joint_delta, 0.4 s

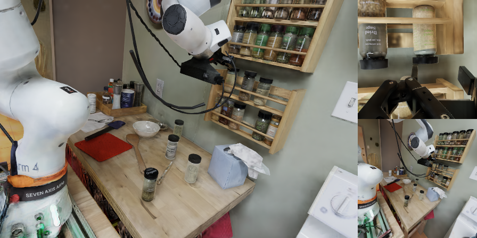R joints 25 -24 -27 -131 125 177 -136, 598 -75 449, 95 11 -30, -11 99 3, 59. Camera -99 -521 510, 70 62 -36, 70 -69 17

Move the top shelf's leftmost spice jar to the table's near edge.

R442627544599603488441501
